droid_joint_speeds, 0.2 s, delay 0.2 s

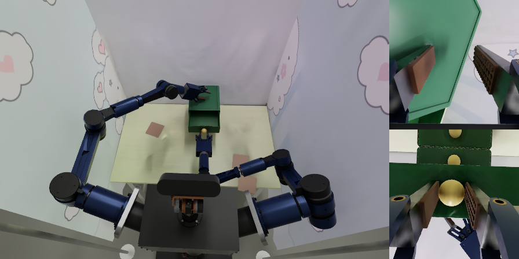R joints 148 -94 88 -13 -99 110, 468 -41 191, 94 1 -35, -1 100 0, 30. L joints -3 77 -49 -119 30 -69, 686 -48 256, 39 -67 -64, 32 -55 77, 44. Camera -187 -29 1282, 52 3 -85, 4 -100 -1

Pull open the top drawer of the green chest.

[-0.12, -0.06, 0.04, -0.13, -0.10, -0.04, 0.71, 0.00, -0.01, -0.02, 0.01, -0.01, -0.01, 0.40]
